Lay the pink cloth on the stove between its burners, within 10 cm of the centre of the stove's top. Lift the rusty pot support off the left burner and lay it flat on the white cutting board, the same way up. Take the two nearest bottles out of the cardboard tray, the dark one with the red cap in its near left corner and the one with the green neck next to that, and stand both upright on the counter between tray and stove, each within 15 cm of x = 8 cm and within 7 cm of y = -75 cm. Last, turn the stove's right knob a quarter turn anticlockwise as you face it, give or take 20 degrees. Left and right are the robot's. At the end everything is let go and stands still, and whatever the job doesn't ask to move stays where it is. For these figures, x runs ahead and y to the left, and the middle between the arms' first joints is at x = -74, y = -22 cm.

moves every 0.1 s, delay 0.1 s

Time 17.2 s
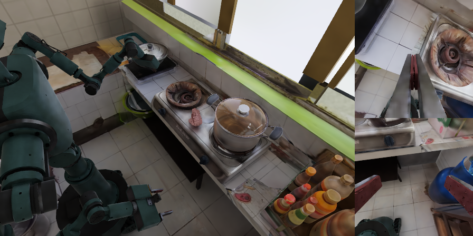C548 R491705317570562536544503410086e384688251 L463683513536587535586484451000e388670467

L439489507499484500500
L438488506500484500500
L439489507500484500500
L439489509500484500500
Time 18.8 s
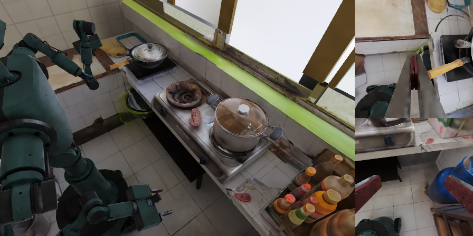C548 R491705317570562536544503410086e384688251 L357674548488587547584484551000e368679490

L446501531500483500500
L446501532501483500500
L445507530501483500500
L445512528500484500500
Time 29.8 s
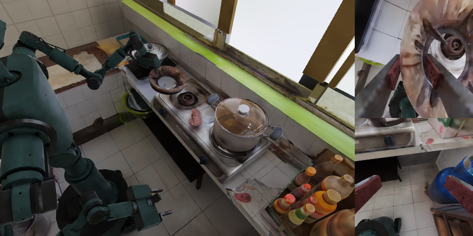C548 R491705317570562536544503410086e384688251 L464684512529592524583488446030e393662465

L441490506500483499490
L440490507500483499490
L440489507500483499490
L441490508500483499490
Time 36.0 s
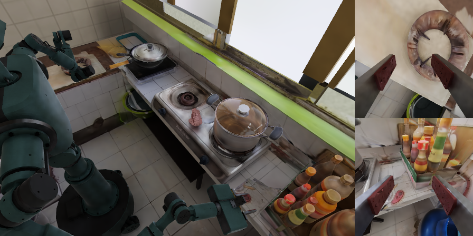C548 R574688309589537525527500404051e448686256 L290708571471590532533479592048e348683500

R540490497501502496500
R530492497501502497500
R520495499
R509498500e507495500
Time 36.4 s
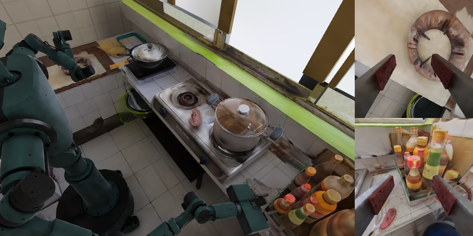C548 R590685308592532523524501403051e458683263 L290708571471590532533479592048e348683500

R502499500
hold
hold
hold
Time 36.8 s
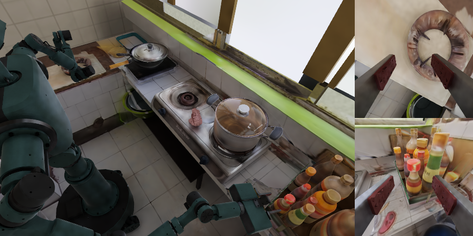C548 R591684308592532523524501403051e461681264 L290708571471590532533479592048e348683500

R508502502500500499500
R517504504
R526506507
R532507509
R531507509
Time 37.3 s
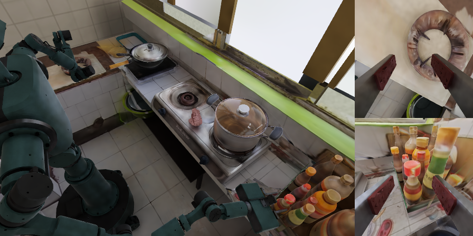C548 R600687309592531523524500403051e465679268 L290708571471590532533479592048e348683500

R528507508
R522505507
R517504505
R509502503
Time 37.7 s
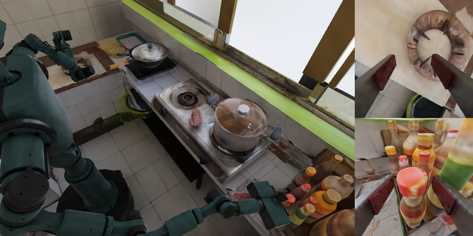C548 R611690312592531523524500403051e472674277 L290708571471590532533479592048e348683500

R502500501
hold
hold
hold
R501500500500501499460
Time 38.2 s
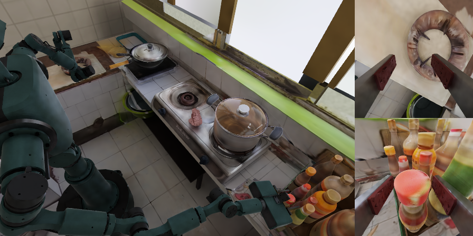C548 R612690313592531523524501403051e474672279 L290708571471590532533479592048e348683500

R501500500500501499460
R500501501500500500465
R500500500500500500468
R500500500500500500468
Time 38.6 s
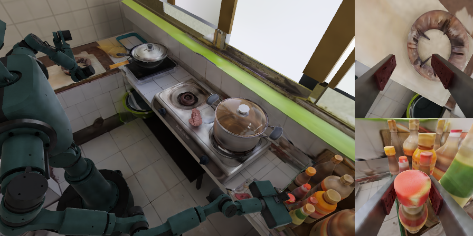C548 R612690313592531523524500403033e474673279 L290708571471590532533479592048e348683500

R500500500500500500468
R501491500
R500482500
R500470501
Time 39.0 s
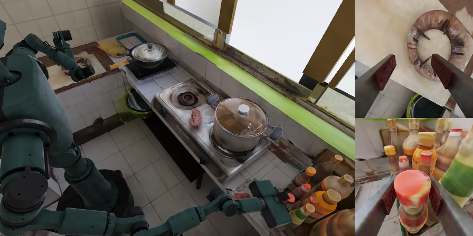C548 R612689313592532523524501403033e474672279 L290708571471590532533479592048e348683500

R501460501
R501454500
R500452500e512479484
R500455500e512478484
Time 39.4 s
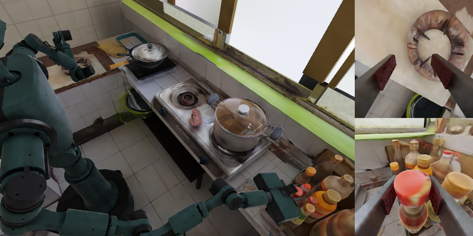C548 R612672314592532523524501403033e477667275 L290708571471590532533479592048e348683500

R501460499
R501471500
R500480500
R500490500
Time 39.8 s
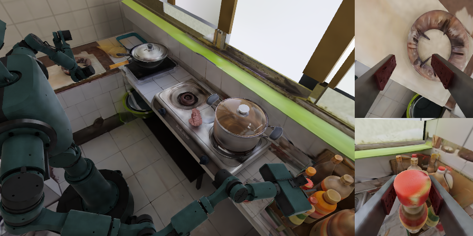C548 R612657314592532523524501403033e481660271 L290708571471590532533479592048e348683500

R500496501e501495495
Re501496495
hold
hold
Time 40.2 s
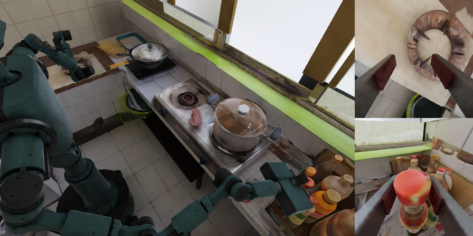C548 R612656314592532523524500403033e482658270 L290708571471590532533479592048e348683500

hold
hold
R496500509
R493500518500499500490
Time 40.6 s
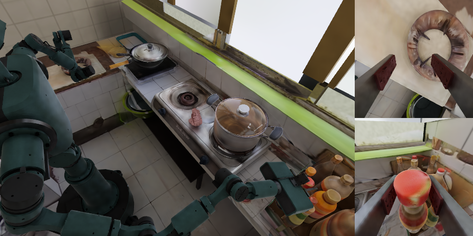C548 R612656314592532522524500403033e482659271 L290708571471590532533479592048e348683500

R489500531500497500490
R485500540500496500490
R482501549500496500490
R480502555499495500490
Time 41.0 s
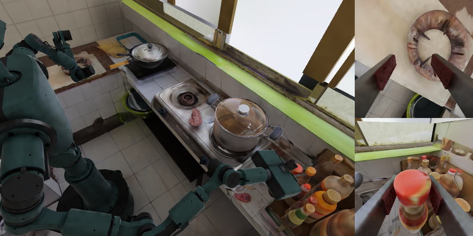C548 R607655328591531526528500404033e481661275 L290708571471590532533479592048e348683500

R481514552500495501490
R482527548500496501490
R488543531
R495554515
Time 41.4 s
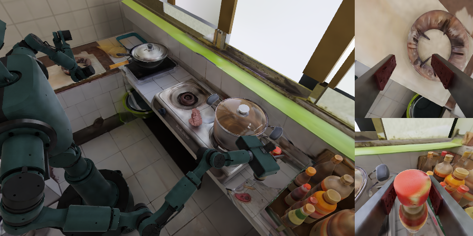C548 R599663349589532532534501406033e479665284 L290708571471590532533479592048e348683500

R498552507
R498544504
R499531503
R499522502
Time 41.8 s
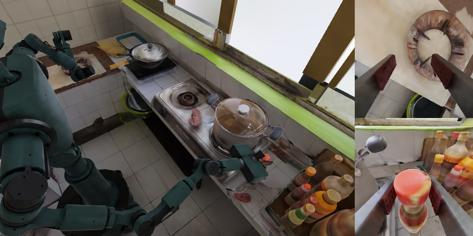C548 R598685352589532532534500406033e473673288 L290708571471590532533479592048e348683500

R500515501
R500513500
R500506500
hold
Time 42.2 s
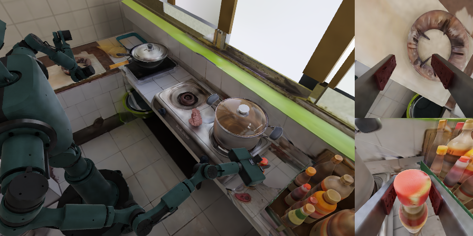C548 R598690352589532532534500406033e472674289 L290708571471590532533479592048e348683500

hold
hold
R500501500500500500524
R500501500500500500524
R500500500500500500517
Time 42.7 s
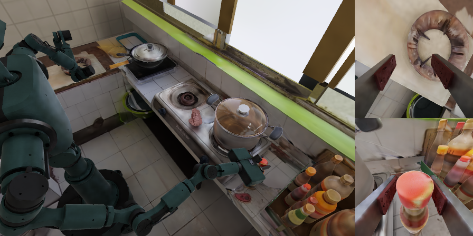C548 R598690352589532532534500406047e472674289 L290708571471590532533479592048e348683500

hold
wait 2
R491498496
R482494493
R472490486
